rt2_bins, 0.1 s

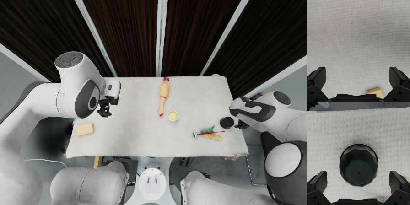R 401 -474 109, 0 0 -100, -100 -7 0, 85. L 333 256 315, 1 -2 -100, -100 -3 -1, 85. Camera 121 19 896, 40 4 -92, 11 -99 0

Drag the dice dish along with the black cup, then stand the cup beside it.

0 128 128 122 128 129 130 0 128 128 128 128 128 128 0
